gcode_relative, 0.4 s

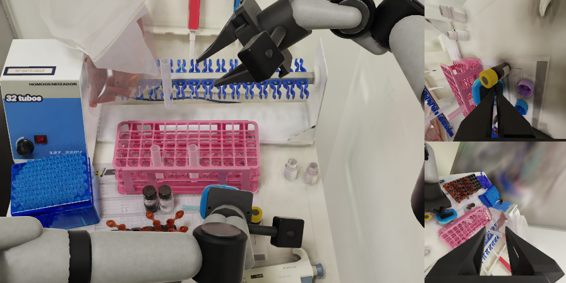R 542 -38 290, -3 79 -61, 43 56 71, 37. L 468 -62 33, 61 -12 -78, -76 16 -62, 4. Camera 13 -6 786, 63 -4 -78, -6 -100 0

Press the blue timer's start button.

T1 G91 G1 X0.0 Y0.0 Z0.0 A0.0 B0.0 C0.0 S38.2
T2 G91 G1 X0.4 Y0.1 Z0.5
